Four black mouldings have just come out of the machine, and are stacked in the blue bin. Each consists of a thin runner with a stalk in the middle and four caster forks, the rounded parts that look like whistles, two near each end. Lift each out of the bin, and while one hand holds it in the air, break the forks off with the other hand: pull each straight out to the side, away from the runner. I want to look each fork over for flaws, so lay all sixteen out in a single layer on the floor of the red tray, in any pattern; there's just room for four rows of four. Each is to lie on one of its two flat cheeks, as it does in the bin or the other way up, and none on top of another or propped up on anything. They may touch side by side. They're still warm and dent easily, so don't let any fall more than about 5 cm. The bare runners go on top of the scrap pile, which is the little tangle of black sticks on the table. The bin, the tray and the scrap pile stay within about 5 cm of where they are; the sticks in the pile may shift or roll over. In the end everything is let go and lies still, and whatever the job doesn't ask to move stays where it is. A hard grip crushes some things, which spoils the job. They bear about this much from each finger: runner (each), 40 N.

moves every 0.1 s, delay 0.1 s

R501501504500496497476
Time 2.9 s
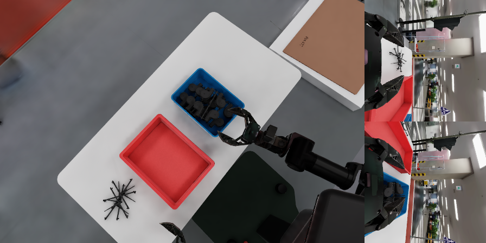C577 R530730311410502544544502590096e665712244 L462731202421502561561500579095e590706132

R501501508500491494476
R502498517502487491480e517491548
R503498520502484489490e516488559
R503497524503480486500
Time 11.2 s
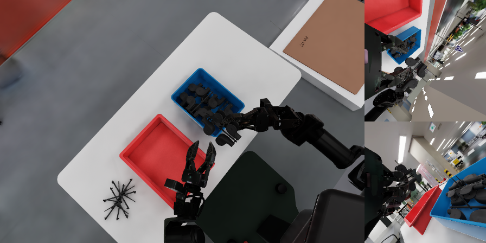C577 R533717301401509491513571431004e662714254 L519720288529508595576437482055e528713146

L508500521499501500500
L508501518
L505500516
L504501515
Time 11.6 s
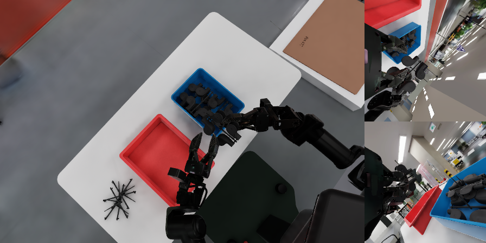C577 R533717301401509491513571431004e662714254 L522720295530509595576437483055e528715153

L505500514
L503500509
L501500503
hold
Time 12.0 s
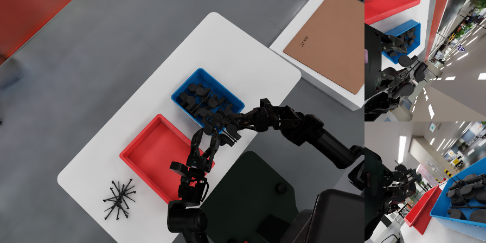C577 R533717301401509491513571431004e662714254 L523721299530509595576437483055e528715156

hold
hold
L500499500500500500478
L500499500500500500478
L500499500500500500483
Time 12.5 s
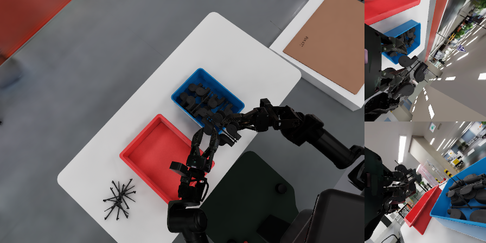C577 R533717301401509491513571431004e662714254 L523721299530509595575437482044e528715157

L500499501500500500489
L500499501500500500489
L500499500500500500489
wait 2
L497508497
L493515493
L489522491499500501490
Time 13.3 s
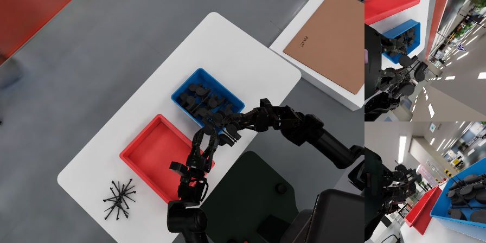C577 R533717300401509490513571431004e662714254 L523721298531508595575437481044e528715156

L486525491497500502490
L481517494493501507490
L475511497489502512490
L465505499486503517490
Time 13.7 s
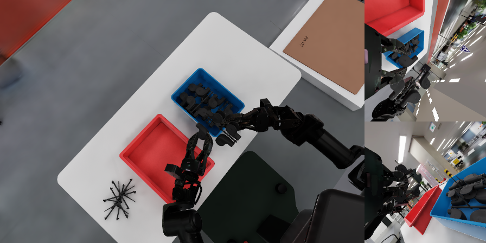C577 R533717301401509491513571431004e662714254 L515730295530521593581442486044e522712157

L460505500483504519490
L454504501482505521490
L451504500481505523490
L452504500481505523490
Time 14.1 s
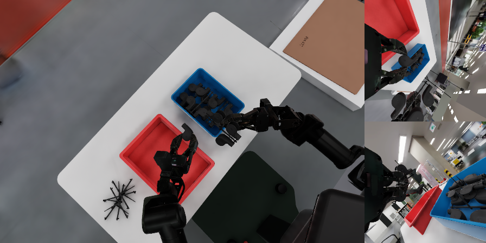C577 R533717301401509491513571431004e662714254 L497734294525553581594466493044e506700165

L453505500481505522490
L459505500482504519490
L465504501485503517490
L475503501489503513490
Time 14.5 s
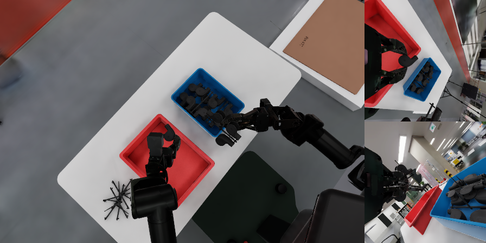C577 R533717301401509491513571431004e662714254 L480736294511577563599492493044e495687177

L481504499491502509490
L490503499495501504490
L497501499
L499502499
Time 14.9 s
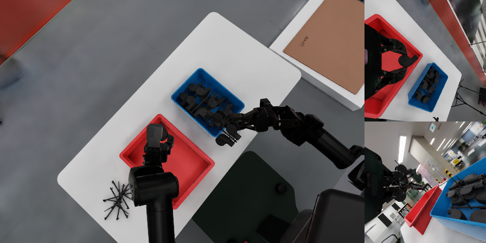C577 R533717301401509491513571431004e662714254 L475737294506582557600498492044e493681183

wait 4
L501510501
L503520504
L507536505
L508544506
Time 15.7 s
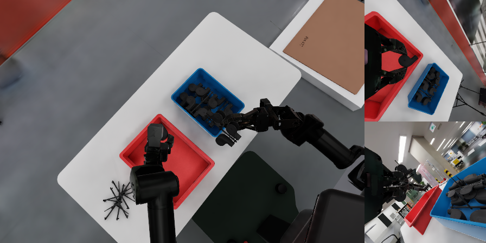C577 R533717301401509491513571431004e662714254 L476743296505581558600499492044e495684184

L508546505
L507543504
L505535501
L503528498
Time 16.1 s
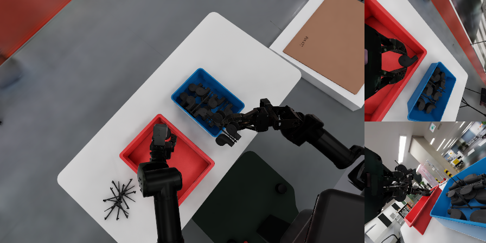C577 R533717301401509491513571431004e662714254 L478759298506582557600499492044e499689186

L501521499
L502519499
L502518499
L502517498
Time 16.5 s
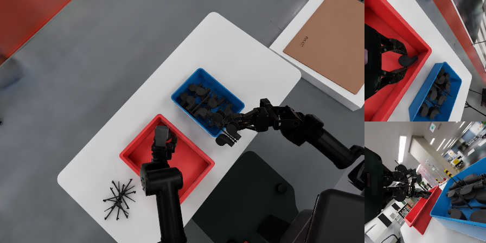C577 R533717301401509491513571431004e662714254 L478767298506582557600499492044e501691187

L502511498
L502505499
hold
hold
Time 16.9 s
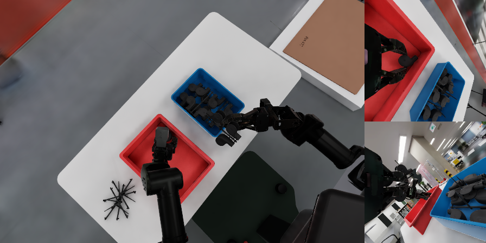C577 R533717301401509491513571431004e662714254 L478769298506582557600499492044e501692187

hold
hold
L501501500500500500514
L500501500500500500507
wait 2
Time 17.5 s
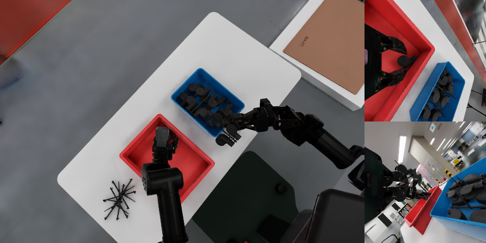C577 R533717301401509491513571431004e662714254 L478769298506582557600499492051e502692187

hold
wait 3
L500491500
L500481500
L499471501
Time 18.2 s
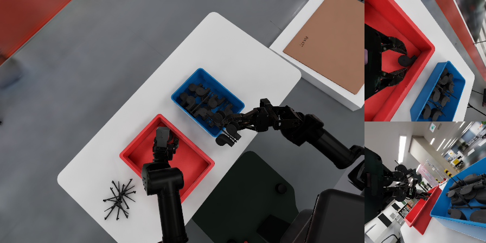C577 R533717301401509491513571431004e662714254 L479767298506582556600498492051e501691187

L497467502
L495456498
L492446493
L499438488507505499500
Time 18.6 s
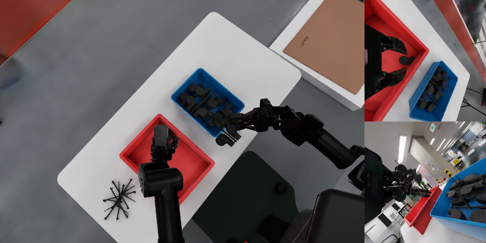C577 R533717301401509491513571431004e662714254 L478751295506583556600498492051e497688182

L510437484512510498500
L523457481517514496500
L537475482521518494500
L543488477521519493500
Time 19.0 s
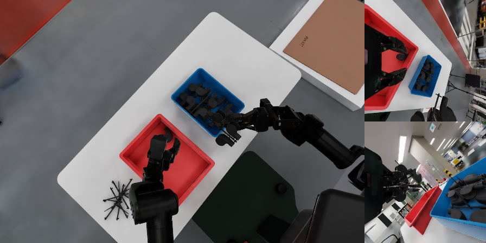C577 R533717301401509491513571431004e662714254 L487732290524566571596497471051e494686165

L543487477521519493500
L542487477521519493500
L540488478521518493500
L538489478520518493500
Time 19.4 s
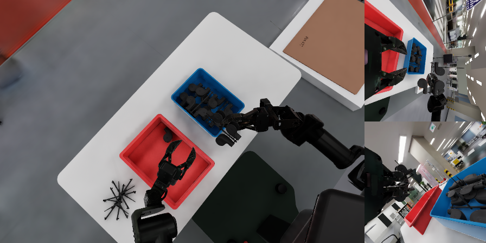C577 R533717301401509491513571431004e662714254 L506724281552537577582503443051e499692150

L538489478520518493500
L537491489517514494500
L536495498513511495500
L529497507508507497500
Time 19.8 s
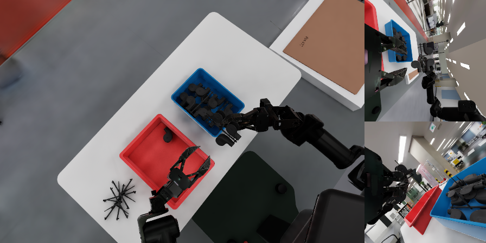C577 R533717301401509491513571431004e662714254 L523719276571513569567514427051e505699150

L520502513502502498500
L510501509
L503500503
hold
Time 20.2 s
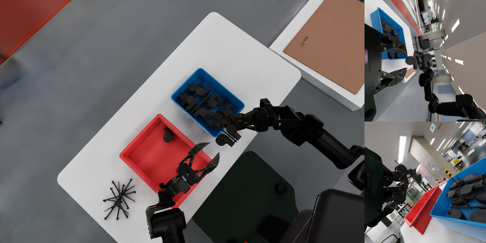C577 R533717301401509491513571431004e662714254 L528720279573510568566514426051e508702154

hold
L506499507
L512499513501499500500
L516498514
L514500512
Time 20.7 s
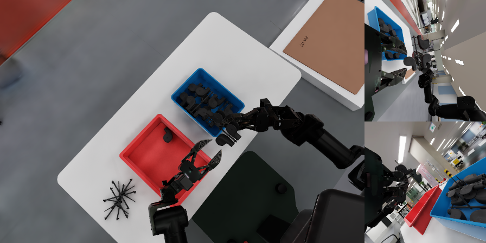C577 R533717301401509491513571431004e662714254 L532720283572510569567514427051e509703156

L513501511
L512500511
L507500506
L502499502
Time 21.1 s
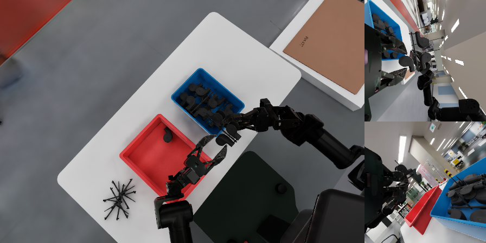C577 R533717301401509491513571431004e662714254 L536720287572510568567514427051e510705159

hold
hold
L500500500500499500477
L500500500500499500477
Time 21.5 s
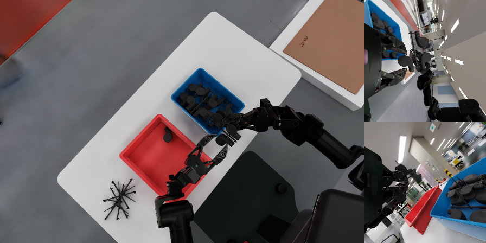C577 R533717301401509491513571431004e662714254 L536720287572510569567514427045e510705159

L500500499500500500483
L500500499500500500489
L500501499500500500489
L500501499500500500489
L500500500
hold
L497508496
L493516493
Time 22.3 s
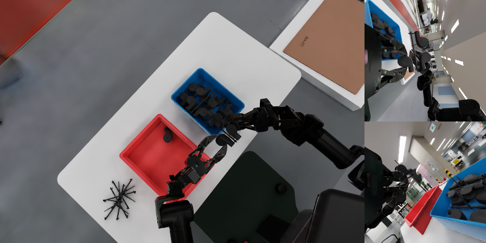C577 R533717300401509491513571431004e662714254 L536721287572509569567515427040e510705159

L490520492498499500490
L488518495498497500490
L481511499494493500490
L474508503490489500490
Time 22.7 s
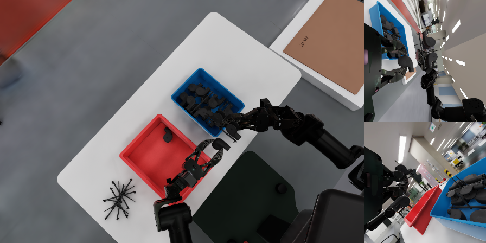C577 R533717301401509491513571431004e662714254 L531729284569514571570510430040e510704156

L466501507487485502490
L462501508483481502490
L458498509482480502490
L458498510482480502490
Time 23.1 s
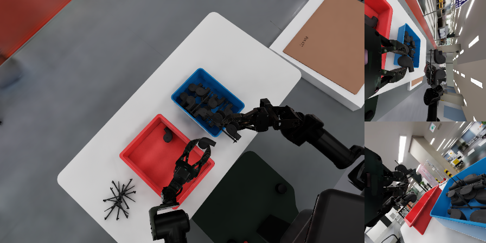C577 R533717301401509491513571431004e662714254 L515732287548534581587496450040e506700152

L456498510482479503490
L456498510482479503490
L456496511482480503490
L455496512482480503490
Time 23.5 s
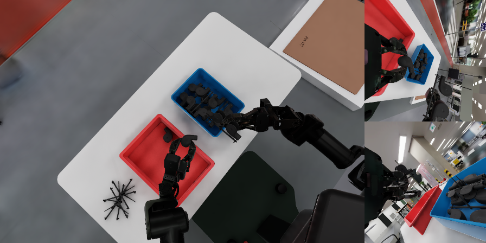C577 R533717301401509491513571431004e662714254 L496736289521560578598489482040e502696161

L453496513482479502490
L454498512482479502490
L455497512482479502490
L455498511482478502490
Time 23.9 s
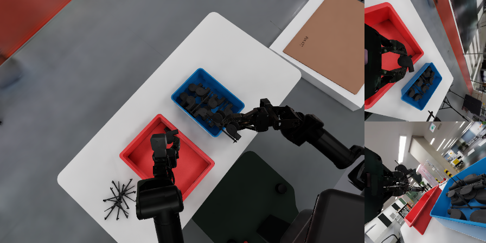C577 R533717301401509491513571431004e662714254 L477738292496580560598492516040e501692184

L461514516484481501490
L467530518486484500490
L484545517491491500490
L497550517497497500490e506487519
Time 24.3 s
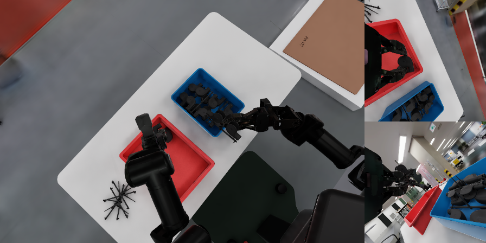C577 R533717301401509491513571431004e662714254 L464748300484589543592498539040e504683204

L501546508e503494509
L496536498497500501490
L498524500
L499519500
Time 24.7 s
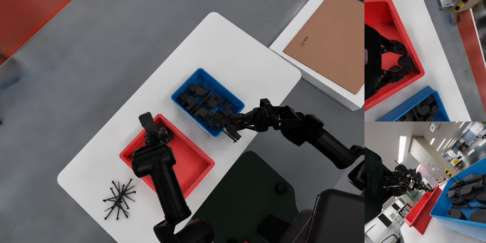C577 R533717301401509491513571431004e662714254 L464764302485590541592498539040e506681208

L499516500
L501517500
L501511499
L501504499
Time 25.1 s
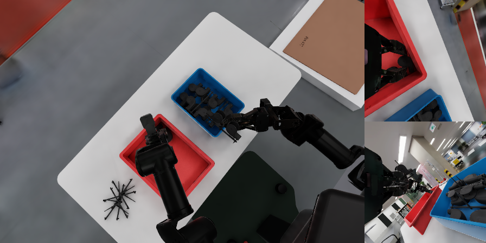C577 R533717301401509491513571431004e662714254 L464770302485590541592498539040e508681210

hold
hold
L500499501500500501514
L500499501500500501507
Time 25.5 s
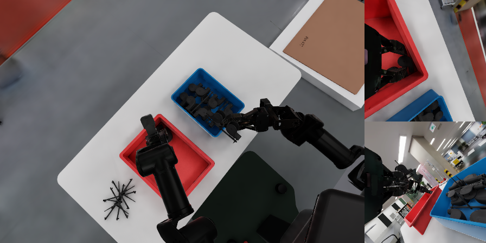C577 R533717301401509491513571431004e662714254 L464770302484590541592499539041e508682210

hold
hold
hold
hold
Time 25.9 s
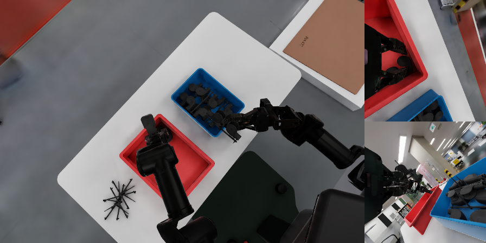C577 R533717301401509491513571431004e662714254 L464769302484590541592499539046e508682209

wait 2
L500491500
L500482500
L498474501
L498471502
L497460497
